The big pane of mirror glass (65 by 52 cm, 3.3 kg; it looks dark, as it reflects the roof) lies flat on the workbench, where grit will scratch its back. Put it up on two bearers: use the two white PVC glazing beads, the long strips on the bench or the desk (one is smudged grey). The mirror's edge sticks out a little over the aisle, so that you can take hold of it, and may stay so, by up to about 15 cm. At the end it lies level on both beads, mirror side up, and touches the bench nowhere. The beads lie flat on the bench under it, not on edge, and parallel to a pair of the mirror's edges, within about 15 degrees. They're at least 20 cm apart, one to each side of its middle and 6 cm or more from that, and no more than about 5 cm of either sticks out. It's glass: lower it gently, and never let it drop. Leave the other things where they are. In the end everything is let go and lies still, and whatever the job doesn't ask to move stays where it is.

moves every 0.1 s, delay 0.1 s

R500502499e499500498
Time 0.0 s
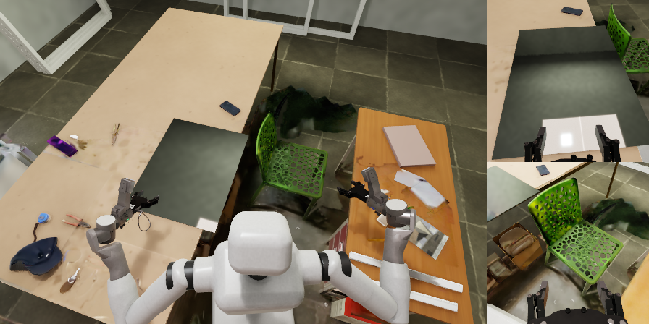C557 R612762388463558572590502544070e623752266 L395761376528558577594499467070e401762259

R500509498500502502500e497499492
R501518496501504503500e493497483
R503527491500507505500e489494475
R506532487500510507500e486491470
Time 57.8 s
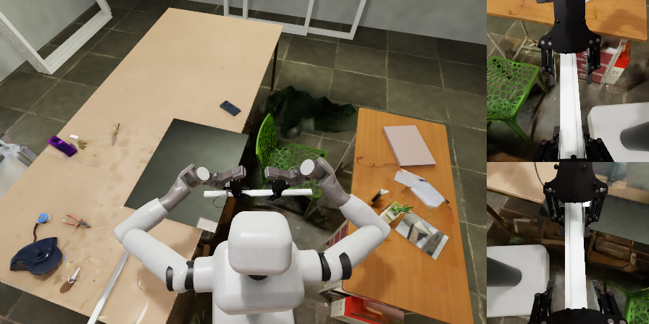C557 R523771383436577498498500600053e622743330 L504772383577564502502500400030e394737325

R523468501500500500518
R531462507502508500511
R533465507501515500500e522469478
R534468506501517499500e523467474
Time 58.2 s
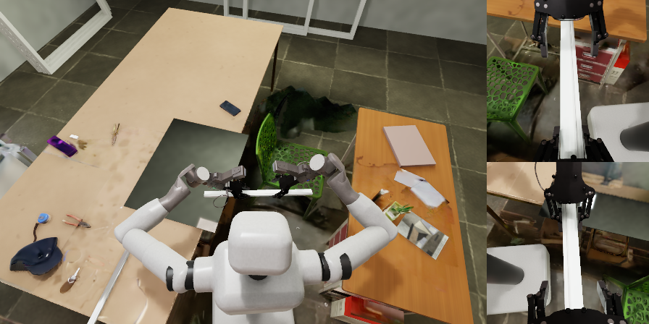C557 R530762383436577500501501600070e625738328 L504772383577564502502500400030e394737325

R537471507501517498500
R521482504501510499500
R508493502501503499500
hold
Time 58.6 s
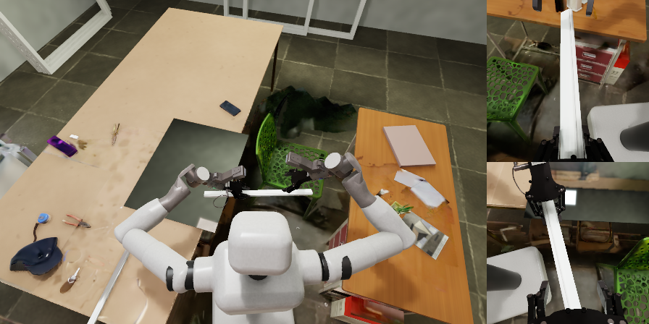C557 R542751386437577513522501598070e632729319 L504771383577564502502500400030e394737325

hold
hold
hold
L499500500e499501499
L497500499499499499490e498503496
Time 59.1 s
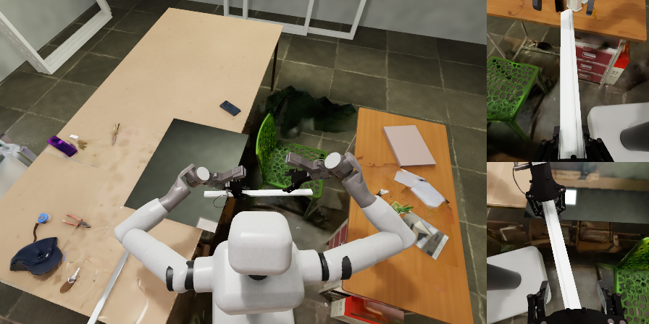C557 R542751386438577513521500598070e632729320 L504771383577564502502500400030e394737325

L493500499499497498490e496506491
L489501499498496498490e495509487
L486502499497495497490e494511483
L482503499497495497490e493512479
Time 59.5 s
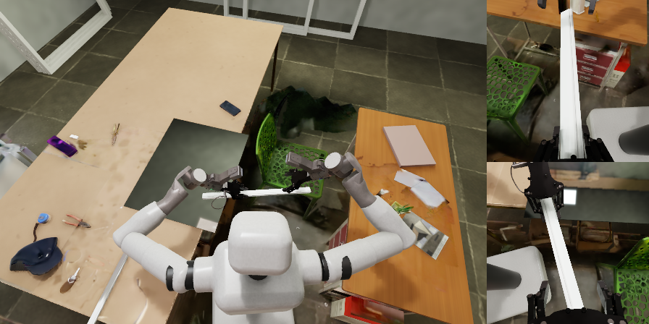C557 R542751385438577513521500598070e632729320 L501771382579562504506498400030e392740321

L477505498496494497490e491512475
L472506497496492497490e490512471
L468508496496491499490e489510467
L464510494496491500490e489506465
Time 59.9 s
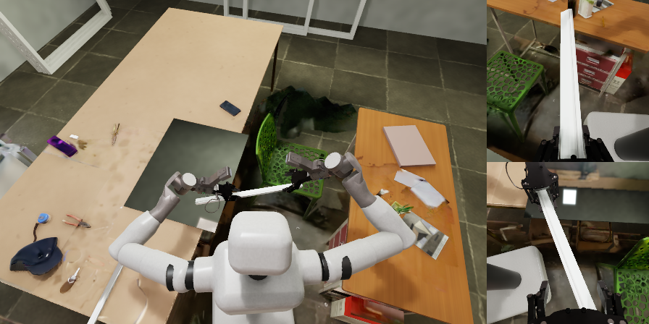C557 R542751385438577513521500598070e632729320 L492773381581559509515493401030e389744311

L461511493496491501490e489503464
L459514490496492503490e489499463
L458514487496492505490e490494464
L457514485496493507490e490489465
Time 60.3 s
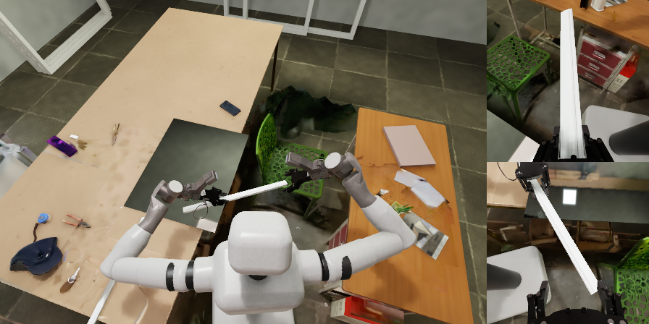C557 R542751385438577513521500598070e632729320 L476777378578561515527489404030e385745297

L459514483496494508490e490484468
L461513481496496509490e491480471
L465511478496498510490e492477475
L469509478497499511490e493475480
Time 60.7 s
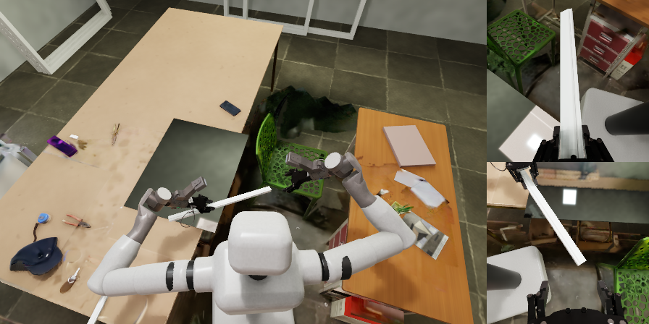C557 R542751385438577513521500598070e632729320 L462781372571569517535488407030e382740286

L474509477497501512490e494474485
L479508477496503512490e495474492
L485506478496505511490e496474497
L490505480496506510490e496476501
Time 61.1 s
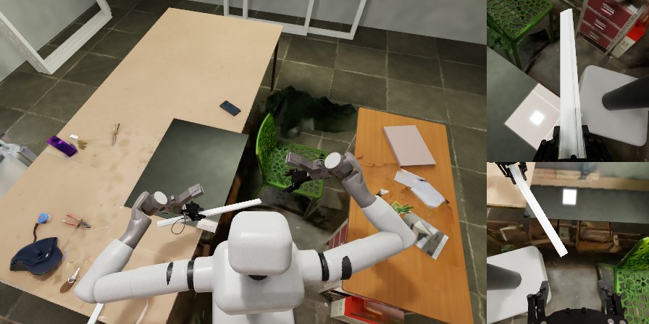C557 R542751385438577513521500598070e632729320 L451784362558581512535489407030e379728279

L494505481497507509490e497478504
L497504482497507508490e498481506
L501504482497508507490e499484509
L503504484497508507490e499486510
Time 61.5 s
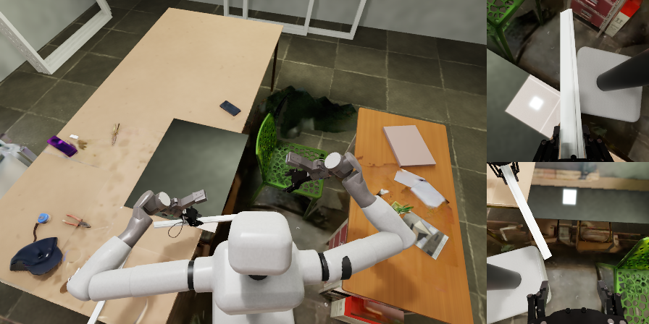C557 R542751385438577513521500598070e632729320 L449785356550587505528489405030e378720280

L504503486497507505490e500489511
L504502489498506504490e500492509
L504501492499505503490e500494508
L503501493499504502490e500496506
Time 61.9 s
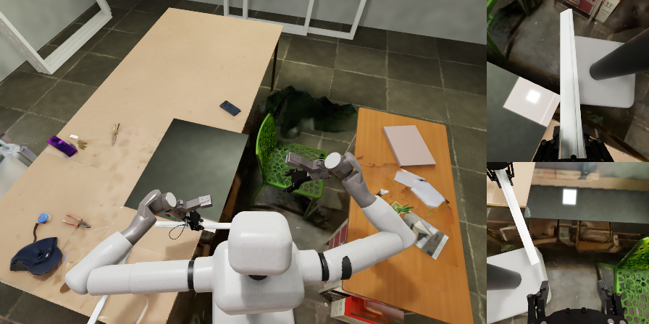C557 R542751385438577513521500598070e632729320 L451787350543590497518488403030e378716284

L502501496e500498504
Le500500502
hold
hold
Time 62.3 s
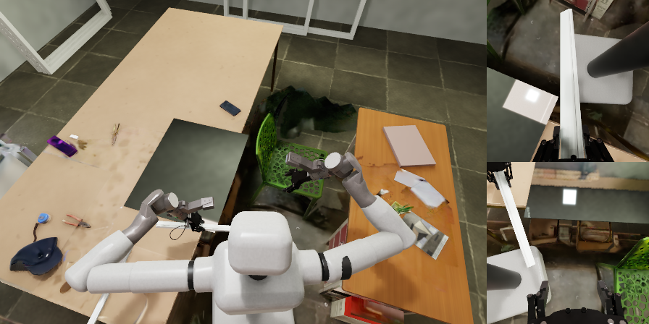C557 R542751385438577513521500598070e632729320 L452787349542590495516487402030e378715286

hold
hold
Le500501499
L498500502500499498490e500505494
L497500503501497494490e500511485
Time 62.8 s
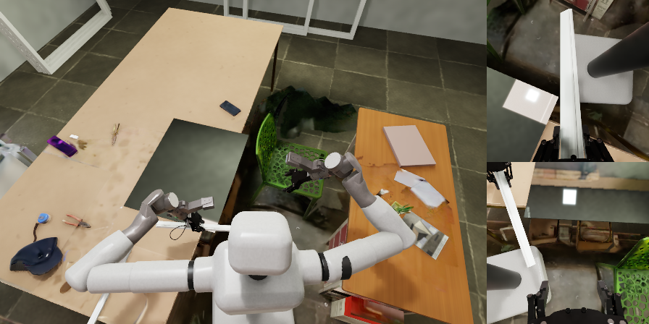C557 R542751385438577513521500598070e632729320 L452787349543590495516487402030e378716285

L494501505502494491490e501518476
L491501506503491490490e503522469
L488501508504489488490e506525464
L482502507504488487490e510526458
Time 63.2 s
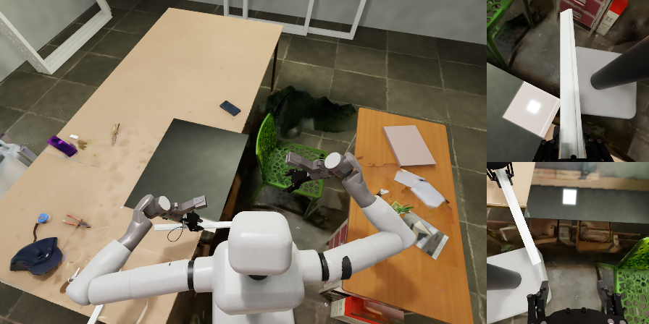C557 R542751385438577513521500598070e632729320 L450787351554584503523488403030e380722275

L475505504504486487490e515527453
L469507501505484487490e522526448
L463510495506482488490e529524444
L458513488506480489490e535520442
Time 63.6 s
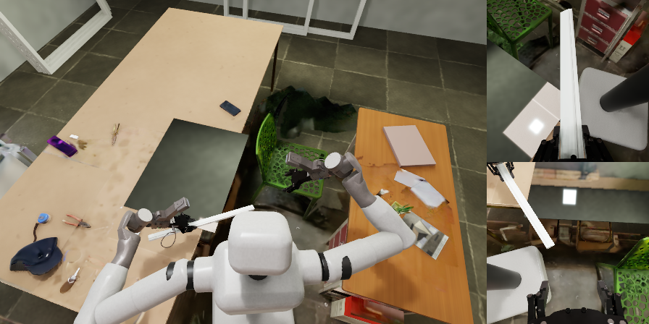C557 R542751385438577513521500598070e632729320 L440789352566572521539491408030e387733256

L455515480505479491490e542515443
L452518471504478493490e548511446
L452520463504478495490e553506449
L453521454503477498490e558501454
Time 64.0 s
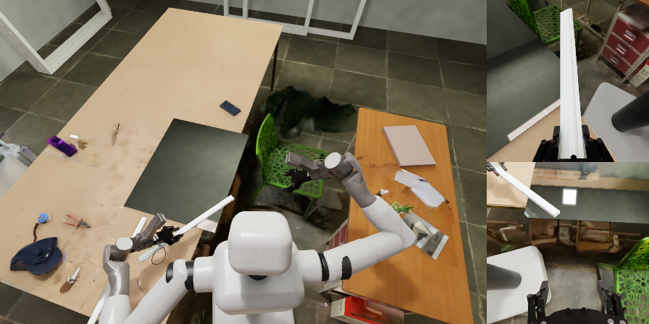C557 R542751385438577513521500598070e632729320 L423794343565561546562492422030e405739235

L456521446502478499490e560496459
L462519440501479501490e561493466
L467518437499479502490e560490473
L474515436499481503490e558488479
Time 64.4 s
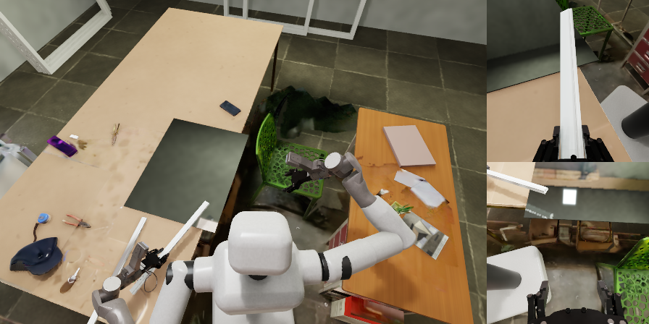C557 R542751385438577513521500598070e632729320 L408802321549558565582495443030e428738221

L480513437498483504490e553487485
L486510441497485504490e548486490
L491507447497487503490e541487494
L494504456497490503490e533489497
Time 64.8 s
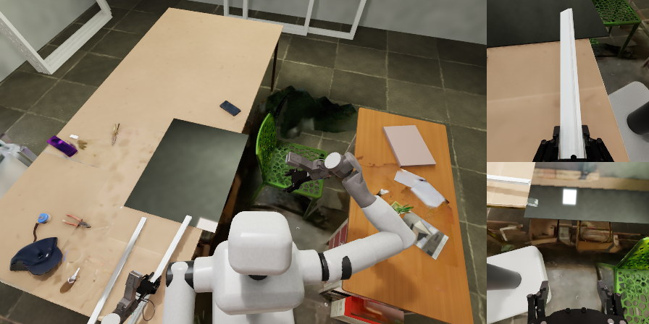C557 R542751385438577513521500598070e632729320 L402807298530561573593498463030e449734215

L496503466497492503490e525492499
L497501479498495502490e515494500
L498500490e505497500
L498499495
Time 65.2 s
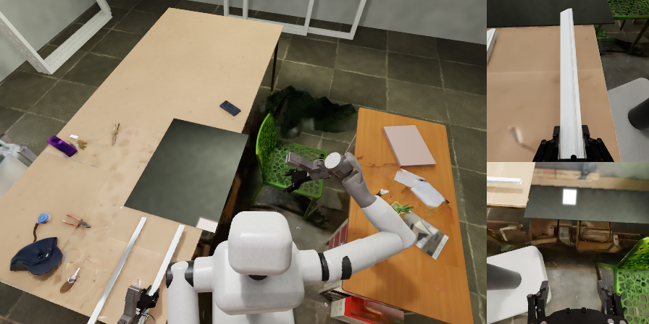C557 R542751385438577513521500598070e632729320 L402808288522564574596500471030e458731215

L498499497
L498499497
L498499497
L498499497
L499500498
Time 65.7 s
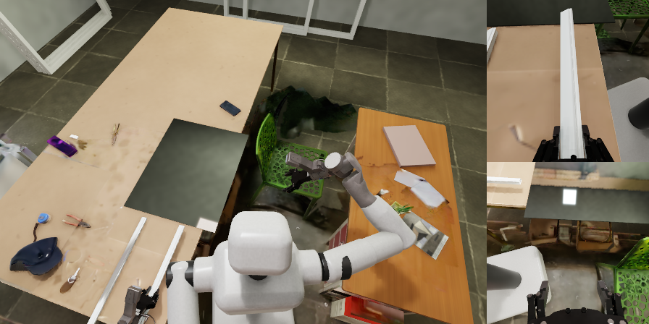C557 R542751385438577513521500598070e632729320 L401808287522564574596500472030e458731215

hold
hold
R497501501499500502500e499502501
R489504502496499506500e497506505
R478508504493498511500e493512510
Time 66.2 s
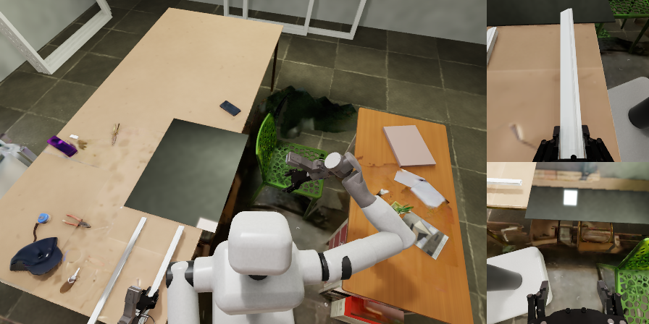C557 R541751385436576512521502598070e632730320 L401808287522564574596500472030e458731215

R468513505489498516500e489519515
R460517507485498521500e485525517
R454520510481500524500e480530519
R451523515478503526500e476535518
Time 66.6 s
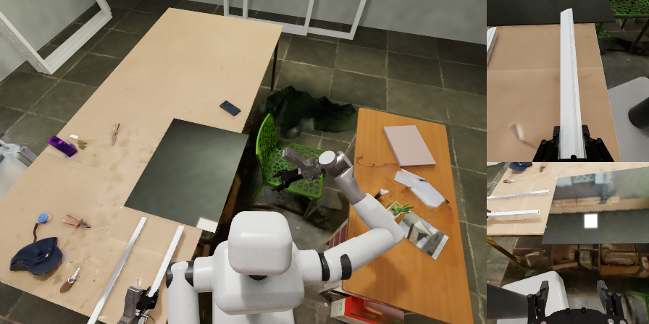C557 R527755388419558498515524596070e627737325 L401808287522564574596500472030e458731215

R449526519476507528500e472539515
R450533523473511528500e468542510
R453543525471514526500e464543506
R456552527469516523500e462543501
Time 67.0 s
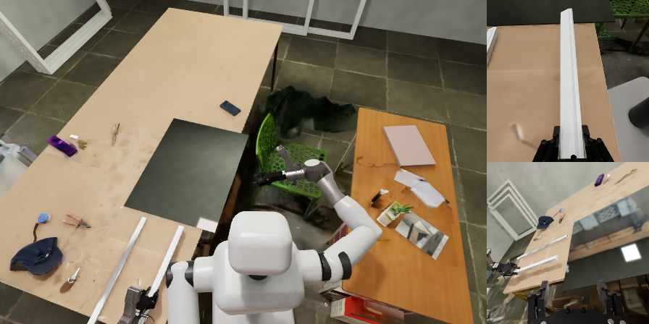C557 R507765396402520496509561579070e615752331 L401808287522564574596500472030e458731215

R460563526467518520500e460541497
R464572521467519516500e460538492
R469579513467519512500e462534488
R472579505469518508500e464529486
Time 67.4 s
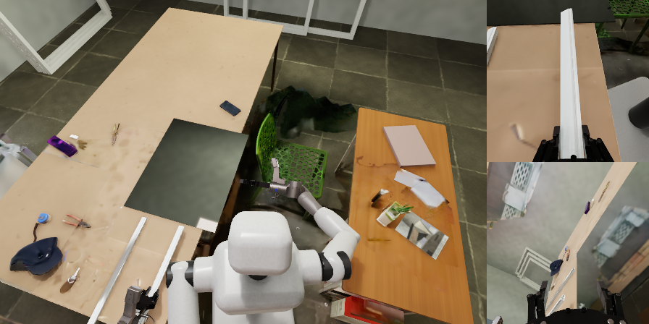C557 R492789407402496520505591541070e600768329 L401808287522564574596500472030e458731215

R476575498473515505500e468524486
R481564493478512503500e473518488
R487550491483508501500e480513490
R492531493489505501500e488508493
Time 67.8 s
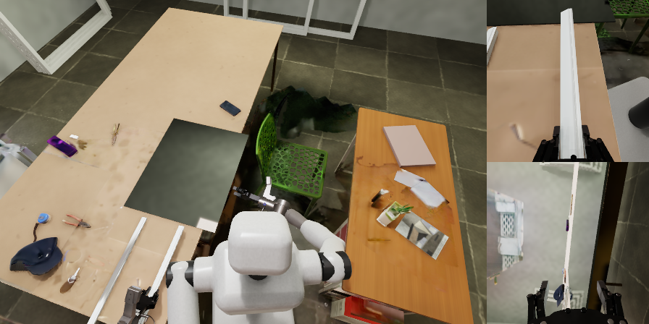C557 R483816407408501540504600506070e589777324 L401808287522564574596500472030e458731215

R497513497496502500500e495503497
R499504499
hold
hold
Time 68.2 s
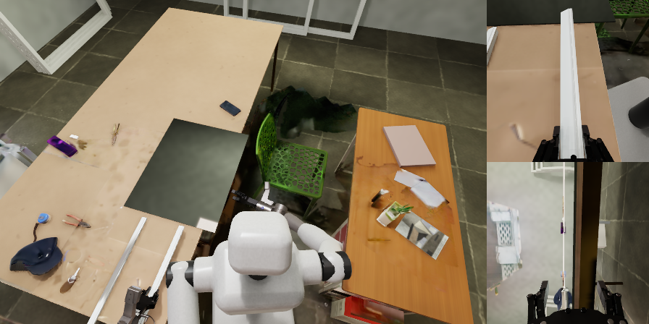C557 R482821406409503542504600500070e586778323 L401808287522564574596500472030e458731215

hold
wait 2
R498500501500500500480
R496500502500500500480
R495500502500500500487
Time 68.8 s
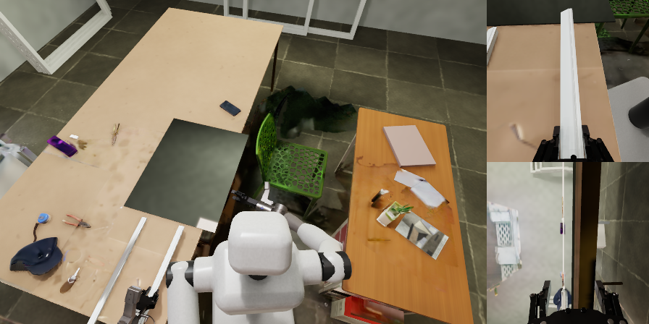C557 R482822406410504543504600499058e585778323 L401808287522564574596500472030e458731215

R495500502
R496501502
R496501502
R495500501
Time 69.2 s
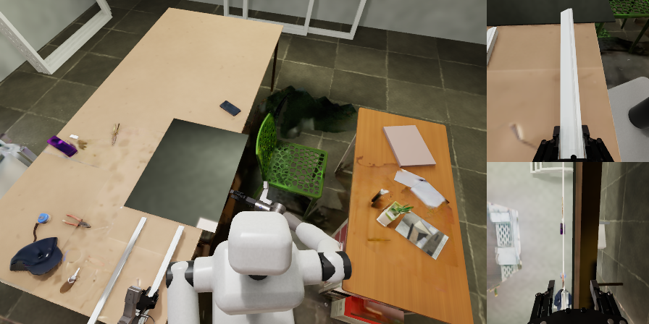C557 R480822407410504543504600499050e584778324 L401808287522564574596500472030e458731215

R495499501
R495500502
R495501502
R495500502500500501500
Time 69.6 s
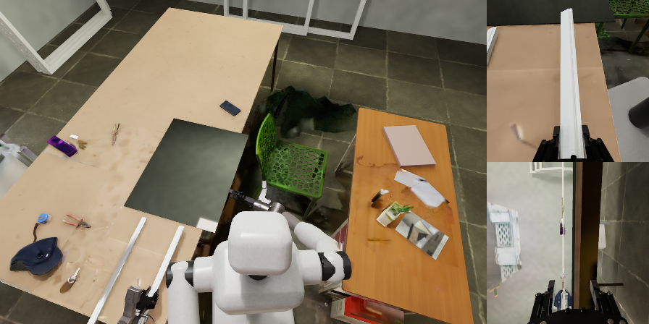C557 R479822408410504543504600499050e582778325 L401808287522564574596500472030e458731215

R495499502
R495500501
R495499501
R495500501
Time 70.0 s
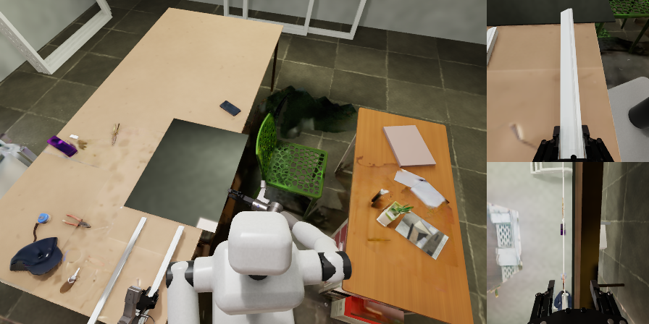C557 R477822409410503543503600499050e580778326 L401808287522564574596500472030e458731215

R495500502
R495500502
R495499502
R496499500
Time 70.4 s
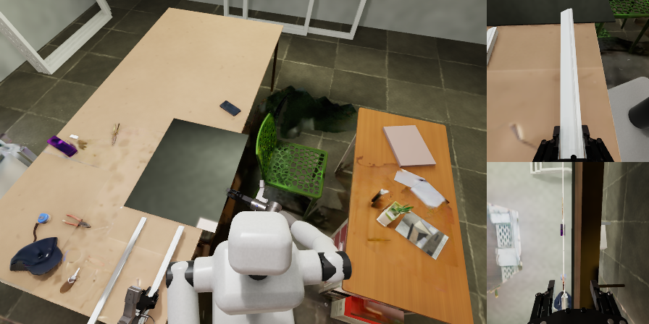C557 R475822410410503543503600499050e578778327 L401808287522564574596500472030e458731215

R496499500500500500492
R496500501500500500492
R495500502500500500495
R495499503
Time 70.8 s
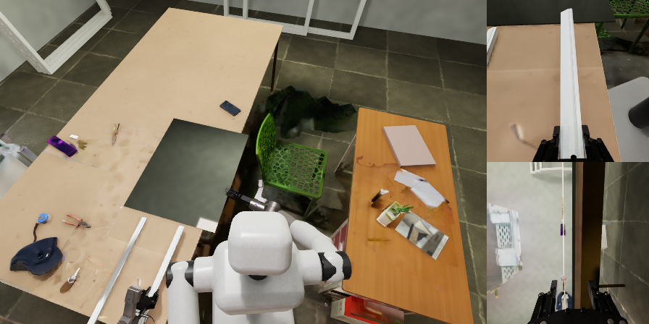C557 R473822410410503543503600499043e577778327 L401808287522564574596500472030e458731215

R495499502
R495500502
R496500501
R496499501500500500489
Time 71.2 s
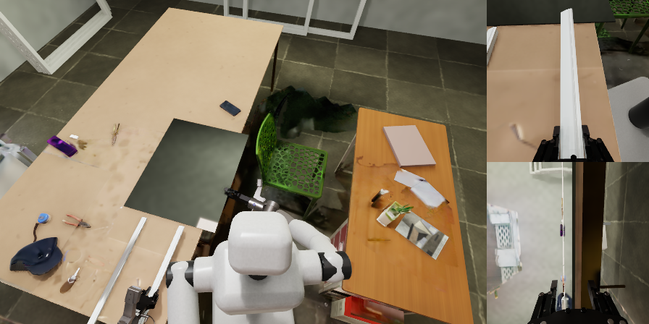C557 R472823411410504543503600498043e575778328 L401808287522564574596500472030e458731215

R496499501500500500489
R495500502500500500493
R497500501
hold
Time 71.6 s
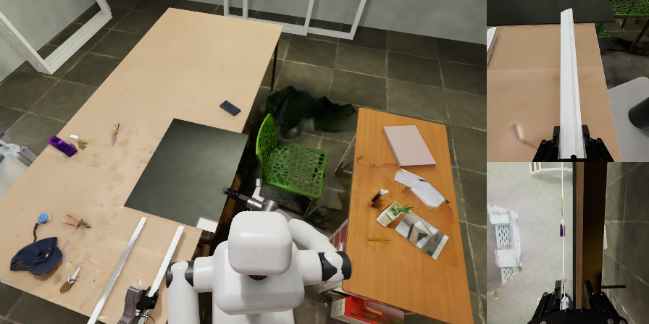C557 R470822411410504543503600498032e573778329 L401808287522564574596500472030e458731215

hold
hold
hold
R500500500501500500468
R500500500501500500468
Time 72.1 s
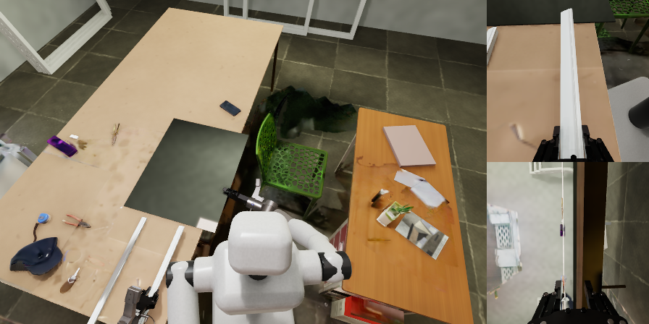C557 R470822411410504543503600498026e573778329 L401808287522564574596500472030e458731215

R500500500500500500481
hold
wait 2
R500496500
R500493500499500498496
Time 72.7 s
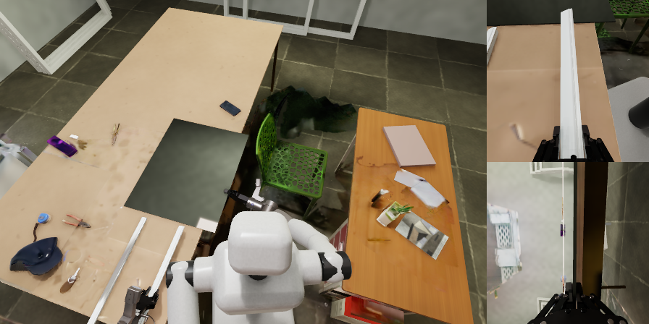C557 R470822411410504543504600499005e574778328 L401808287522564574596500472030e458731215

R499483500499500497496
R499473501500500497495
R496455503500500496494
R493442505500500495494
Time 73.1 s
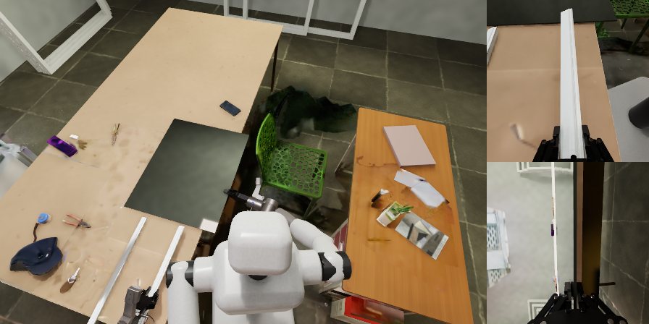C557 R471820410411515543514599495008e579778327 L401808287522564574596500472030e458731215

R490432506500500495493
R488430507500500495493
R487432507501499496493
R486436508502499497493
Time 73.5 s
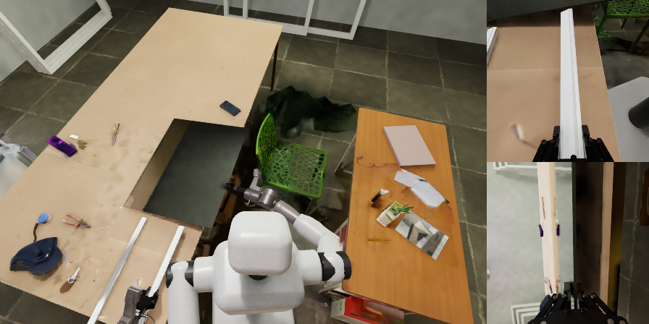C557 R469804411414530542528595489008e585775329 L401808287522564574596500472030e458731215

R488448507503500499493
R489457506503500501493
R492470505502500503494
R494477504503500504494
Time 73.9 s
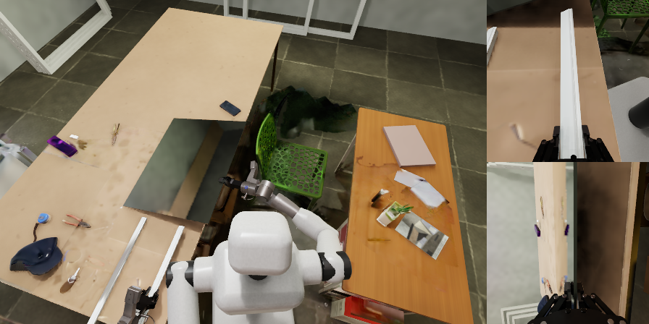C557 R466793412416536541535593489007e584773333 L401808287522564574596500472030e458731215

R495480503503500504494
R495481503503500504494
R495481503502500504494
R495481503502500504494
